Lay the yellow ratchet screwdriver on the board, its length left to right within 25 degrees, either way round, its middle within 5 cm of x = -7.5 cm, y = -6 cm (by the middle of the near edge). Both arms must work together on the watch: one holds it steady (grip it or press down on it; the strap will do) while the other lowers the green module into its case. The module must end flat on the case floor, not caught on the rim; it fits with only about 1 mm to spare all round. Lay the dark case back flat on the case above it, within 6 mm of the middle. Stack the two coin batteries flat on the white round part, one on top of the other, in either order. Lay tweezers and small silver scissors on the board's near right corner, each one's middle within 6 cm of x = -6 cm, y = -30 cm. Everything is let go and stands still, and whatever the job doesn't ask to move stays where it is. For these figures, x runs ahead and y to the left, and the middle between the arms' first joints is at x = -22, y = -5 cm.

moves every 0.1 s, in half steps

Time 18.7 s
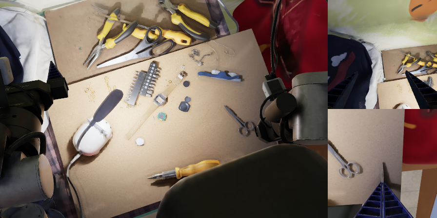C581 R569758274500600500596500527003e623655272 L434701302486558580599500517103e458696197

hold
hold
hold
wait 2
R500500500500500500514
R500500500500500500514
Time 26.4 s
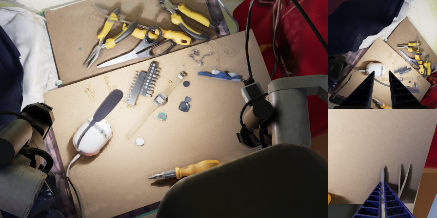C581 R559759272500600500594500535007e617663274 L441709276491591541549468581030e421675199

L500504491494492494488
L503506490495492493488
L505504491497492494488e481478494
L501502494497494496489e479476493
L498500499500500500491
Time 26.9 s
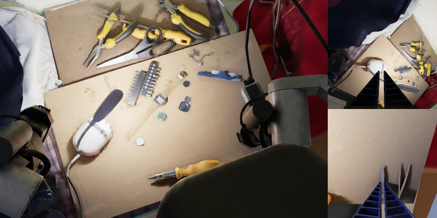C581 R559759272500600500594500535007e617663274 L442710274493593537543469585008e417671198

L502500501500500500494
L500500500500500500495
hold
hold
hold
hold
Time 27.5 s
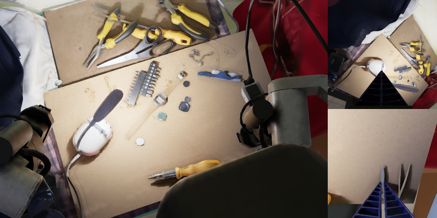C581 R559759272500600500594500535007e617663274 L442710274493593537543469585000e417671198

R500500500500500500514
R500500500500500500509
R500500500500500500505
hold
hold
hold
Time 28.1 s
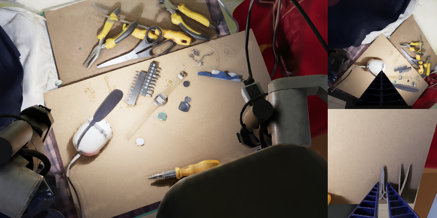C581 R559759272500600500594500535016e616663274 L442710274493593537543469585000e417671198

R487482502500496500514 L511512488497486496500
R476466505500494500514 L523522476496474491500
R447472512501488503508 L529526473494474490500e499500493
R431490516502486501500 L525522475495476493500e490488494
R426500518502484501500 L522520478495480493500
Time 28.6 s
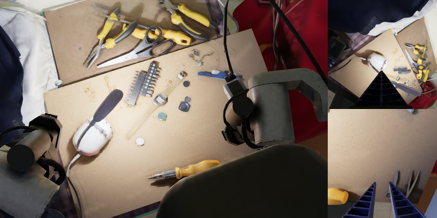C581 R548754274500600500590500543029e609666278 L447715269492594533522470593000e418672197

R458500509500490500500 L514512487498488495500
R460500510500490500500 L515514486496486495500e488486498
R445502513499484497500 L520518481495480493500e487484499
R427500516500482500500 L522520478497480494500
R456500512500490500500e457514508 L515514486497488496500
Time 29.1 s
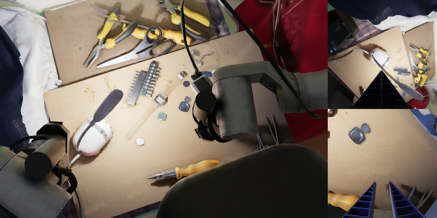C581 R534754277500600500585500553029e594670283 L451719265493595529505471596000e417672196

R457500510500490500500 L517514482496488495500e490486501
R442500513500486500500 L518516480497480494500e486482501
R427498516500484500500 L522520478495478493500
R458500513501490498500 L515512486497486494500
R456500512501490498500 L516514484497486494500e490488501
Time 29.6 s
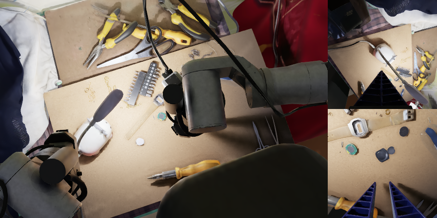C581 R522754280499600500579501561029e582672285 L455722261494597525490474596000e417671195

R445502513501486498500 L520518481497480494500e489486503
R435498514502484501500 L521518480496482495500
R458500513500490500500 L514512487497488496500
R465500510500492500500 L511510488497490496500e488484505
R467500509500492500500 L509508489497490496500e482476508
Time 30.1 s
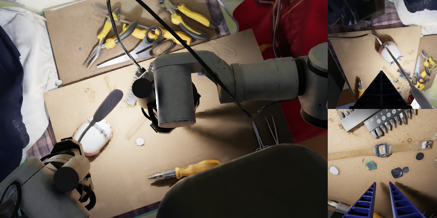C581 R509754283500600500571500570029e569672286 L459726257495597522474478594000e415669196

R467500506500492500500 L507506492498494499500
R475500507 L508506493499494497500
R481500505500496500500 L507504495
R484500505 L505504496498496499500e485478510
R487500502500496500500 L504504497e482474515
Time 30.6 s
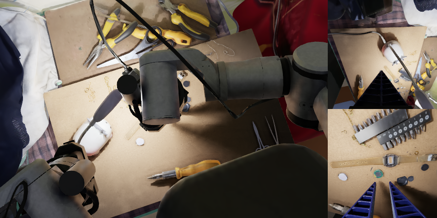C581 R504755284500600500569500573029e563671285 L461727256496598521469479593000e414667197

R487500502
R489500503
R487500502500496500500
R489498503e487488507 Le486478508
R495498502e492488507 Le487478507
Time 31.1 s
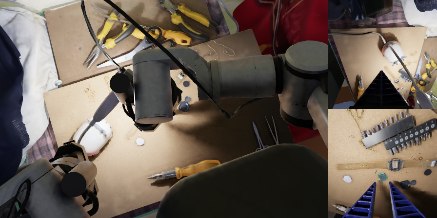C581 R500754284500600499566501575029e560670286 L461728256496598521469479593000e412664198

R500500504
hold
hold
hold
hold
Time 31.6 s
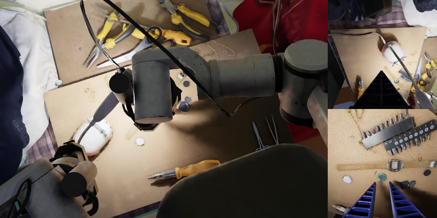C581 R500754284500600500566501575029e560669286 L461728256496598521469479593000e411663199

hold
hold
hold
R498506499
R498512499
R497514496
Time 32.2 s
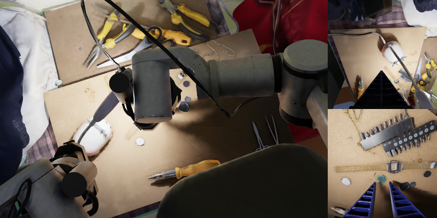C581 R500755285500600500567500574029e559669286 L461728256496598521469479593000e411663199

R499510497
R500512496
R499514497
R500512496
R499506497
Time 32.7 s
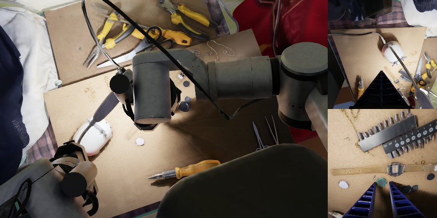C581 R500758285500600500567500574029e559670285 L461728256496598521469479593000e411663199

R498502495
R498502495
R499502497
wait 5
R500500500500500500494
R500500500500500500494
R500500500500500500488
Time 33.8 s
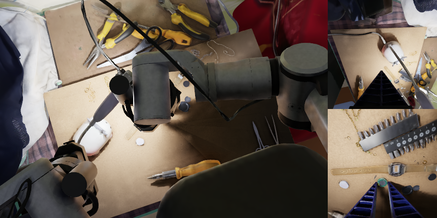C581 R500758285500600500566500575022e559671285 L461728256496598521469479593000e411663199

R500500500500500500488
R500500500500500500489
R500500500500500500489
R500500500500500500494
R500500500500500500494
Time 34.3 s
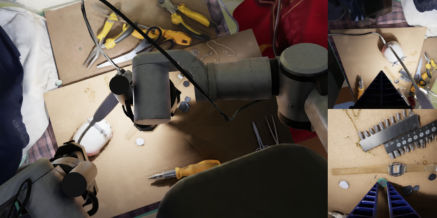C581 R500758284500600500566500575019e559671285 L461728256496598521469479593000e411663199

R499482502500500500494 L513516505504492497500
R500466504500500500504 L525534509508486498500
R496470516502510501500 L539550508509484496500
R494484522502520501500 L544556511512482495500
R497490521500522500500 L542554510510482494500
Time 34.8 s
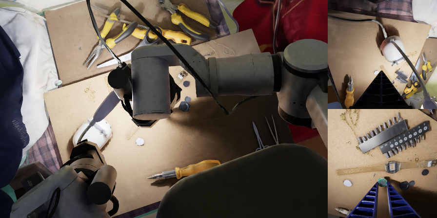C581 R500754286500600500572500569019e559669286 L468737260494595529456471585000e419673197

R497492526500522500500 L539552517510482499500
R498496529500524500500 L537552528513482501500
R496498528500524500500 L540550527512484500500
R496496516500514500500 L523532513504490500500
R495496513502512501500 L519524515506492501500
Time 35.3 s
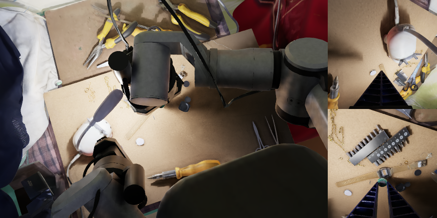C581 R499754292500600500583500556019e558669286 L475748266490592538445463575000e430683197

R495496513502514501500 L516524525508490502500
R496498516500512500500 L521526519506492501500
R495498513500510500500 L513520519505492503500
R496496511499508502500 L513516514503494502500
R496496507499506502500 L510512510504496500500
